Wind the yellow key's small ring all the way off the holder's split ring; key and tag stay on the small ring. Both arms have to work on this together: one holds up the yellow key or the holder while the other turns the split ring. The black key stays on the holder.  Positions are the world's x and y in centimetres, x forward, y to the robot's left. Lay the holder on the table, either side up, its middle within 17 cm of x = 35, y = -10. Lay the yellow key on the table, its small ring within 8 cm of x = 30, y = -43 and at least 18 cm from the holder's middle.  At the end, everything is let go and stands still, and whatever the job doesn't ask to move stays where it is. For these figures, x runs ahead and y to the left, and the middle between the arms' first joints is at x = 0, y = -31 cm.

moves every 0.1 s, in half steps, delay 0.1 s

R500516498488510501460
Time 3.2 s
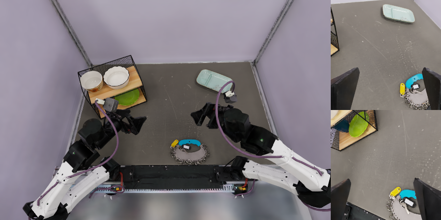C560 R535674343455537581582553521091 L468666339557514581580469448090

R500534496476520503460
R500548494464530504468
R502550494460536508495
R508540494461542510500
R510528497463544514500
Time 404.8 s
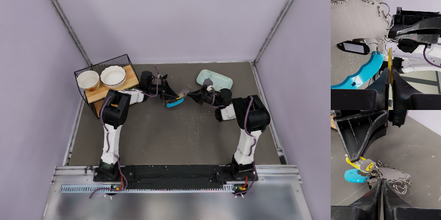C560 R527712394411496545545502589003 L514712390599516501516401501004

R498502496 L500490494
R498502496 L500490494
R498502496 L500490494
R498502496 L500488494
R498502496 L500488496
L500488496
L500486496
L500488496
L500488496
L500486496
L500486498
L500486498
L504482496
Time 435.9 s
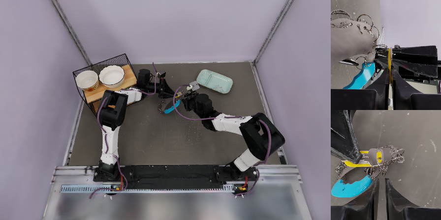C560 R520713387453530583588508547010 L512707389599516501516401502004

R506480502506504506500
R502480502506502504500
R498486500
R498496498
R500504498
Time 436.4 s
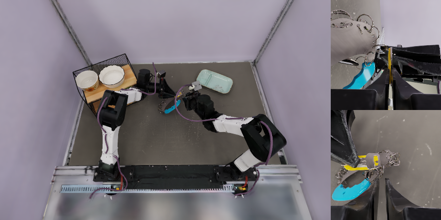C560 R521710387455526585589509545010 L512707389599516501516401502004

R502508498
R500508498
R498506498
R498506498
R500506498
R500506498
R500506498
R498506498
R500506498
R500504498
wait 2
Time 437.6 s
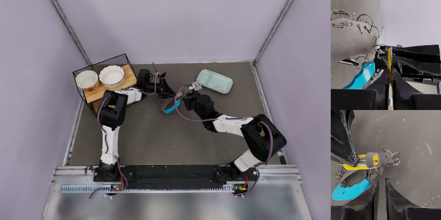C560 R521710387455526585589509544010 L512707389599516501516401502004

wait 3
R496498504500504504500
R494498506498506508500
R491500510495508512500
R489500513493510514500
R487502515495510512500
R487502519498508508500
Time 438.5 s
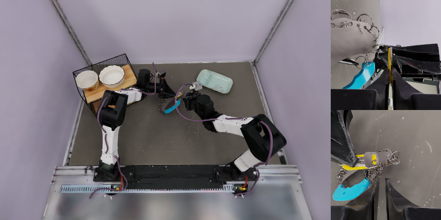C560 R522711387456527586590512542010 L512708389599516501516401502004

R485496519500506506500
R487488517502504506500
R487484515502504508500
R487488513502502506500
R487488513502502506500
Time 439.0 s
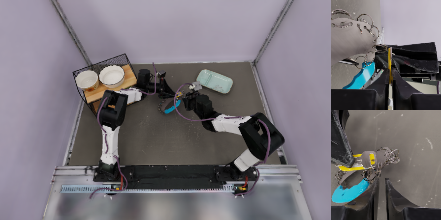C560 R521712388457528586590514540010 L512708389599516501516401502004

R487488513502502506500
R489490511502502506500
R494496508
R498498504
R498496502
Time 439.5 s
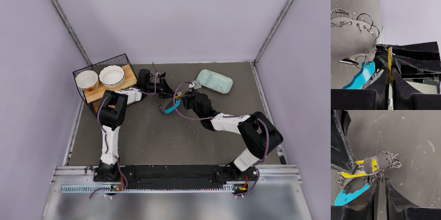C560 R520712389458528586591516539010 L512708389599516501516401502004

R498492502
R498492502
R500494502
R500496502
hold
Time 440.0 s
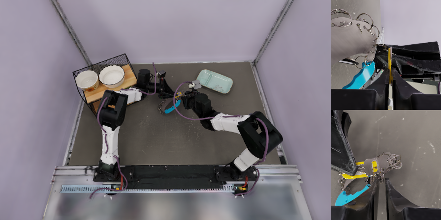C560 R520711390458527587590516539010 L512708389599516501516401502004

hold
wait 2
R500500500500500498495
R500500500500500498495
R500500500500500498495
R500500500500500498495
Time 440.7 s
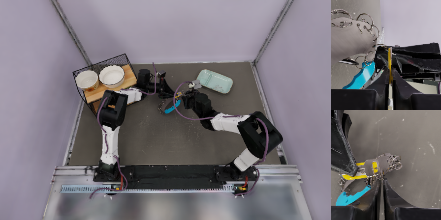C560 R520711390458526587591516539005 L512708389599516501516401502004

hold
hold
R500502498500500500506
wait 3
R500500500502482496500 L500500498
R500502500504466494500 L498502498
R502500502506452492500 L498502496
R496500498508442492500 L496502496
R496500498510438493500 L496504494
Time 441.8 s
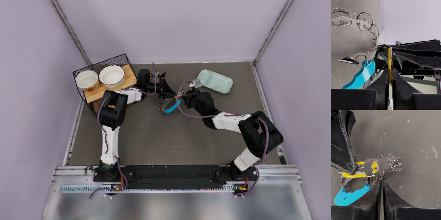C560 R520711390448526581586514550004 L512708389599516501516401502004

R494500498510436493500 L494504494
R494500496512436493500 L492504492
R494500494512434493500 L492506492
R494500492512434495500 L491506489
R495500490512434495500 L491508487
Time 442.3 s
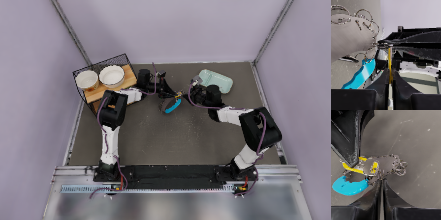C560 R520711392425525562565508576004 L512708389599516501516401502004

R495500488512434497500 L491508487
R497500486512434497500 L491510485
R499500482514450509500 L489512485
R501500478513464519500 L487514487
R503500476512478529500 L485516487
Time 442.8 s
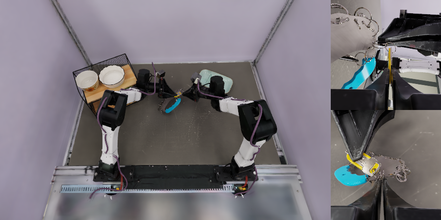C560 R520711394410522537538502592004 L512708390599516502516401501004

R503498478514486533500 L482518491
R505498478512490537500 L480520493
R507498480510492537500 L480522495
R507496480507492526500 L480520495
R507494480503494518500 L480520495
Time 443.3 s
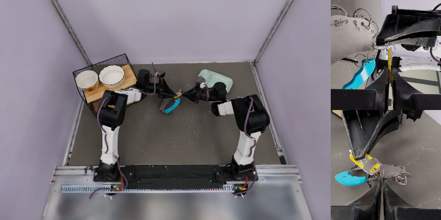C560 R519711393406502533533500594004 L511708389599516501516401500004

R509496480498496508500 L480520495
R509496482498496506500 L480520497
R509498484 L482522499
R511500487 L482522499494498502497
R511502491 L484524501494496504497
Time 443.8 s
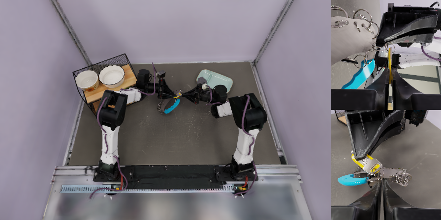C560 R519711391405496530530501595004 L511708388599514498514401499004

R510500497 L486522507494494504497
R510498503 L487518511496492504497
R512496505 L487516515496492504497
R510496505 L487516515496492506497
R510496507 L489516515496492506497
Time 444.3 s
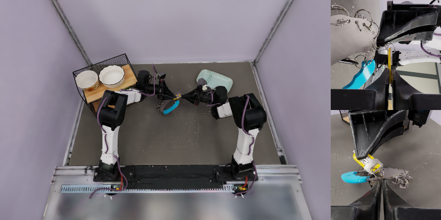C560 R519711390404496529529502596004 L511708386599514497514401499004

R510498507 L489516515496492506497
R510496507 L489516515494492506497
R510496507 L489514515492490506497
R508496506 L489514515492490506497
R508498506 L489514515492490506497
R508498506 L489514515492490506497
R508498506 L489514515492492506497
R508498504 L489514515492492506497
R506498504 L489514515492490506497
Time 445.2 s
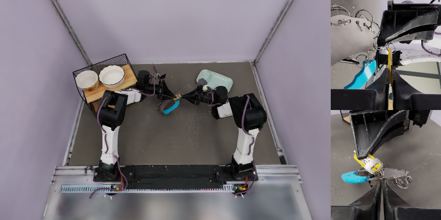C560 R519711390404496528528502596004 L511709386599514497514401498004

R506498504 L489514515492490506497
R506498506 L489514515492492506497
R506498506 L489514515492490506497
R506498506 L489514515492490506497
R506498506 L489514515492490506497
R506498506500504500508 L489514515492492506497
R506500506 L489514515492492506497
R506498506 L489514515492492506497
R504500504 L489514515492492504497
R502500504 L489512513494492504497
L489510513494494504497
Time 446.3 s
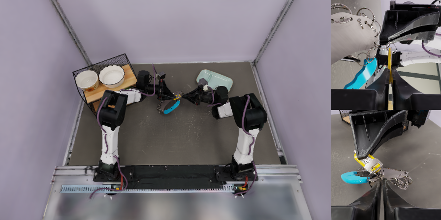C560 R520711390404496529529501596004 L511709387599515497515401499004

L489508511494494504497
L491508510496494502497
L493506510
L494504508
L496502508
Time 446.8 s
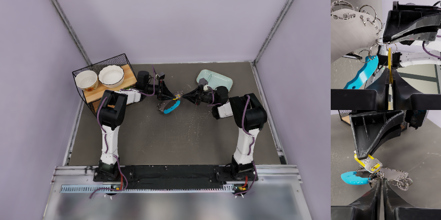C560 R520711390405496530530502595004 L510710387599516498516401501004

L496500506
L496500504
L498500504
hold
hold
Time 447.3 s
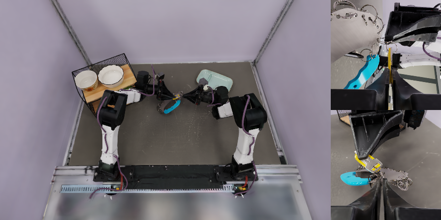C560 R520711391405496531531502595004 L510711388599516499516401502004

hold
hold
hold
hold
hold
